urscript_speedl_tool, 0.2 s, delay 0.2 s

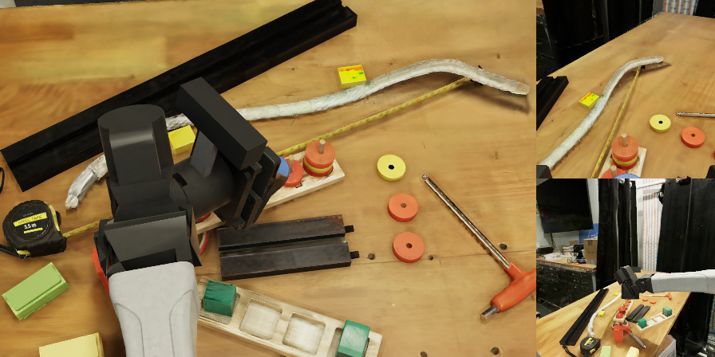R -2 674 425, 69 32 65, 67 5 -74, 32. Camera 777, 0 85 53, 100 0 0

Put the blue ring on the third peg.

speedl(in_tool([0.002, 0.001, -0.001, 0.00, -0.02, 0.00]), a=5)
rq_move(179)
